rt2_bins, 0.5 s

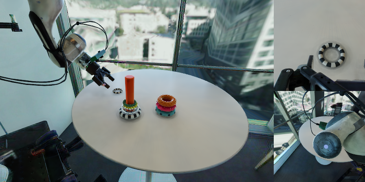R 566 253 55, 52 -52 -67, -74 -67 -5, 88. Camera 212 -419 417, 55 68 -48, 78 -63 1

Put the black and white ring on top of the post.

0 128 128 128 128 128 128 0
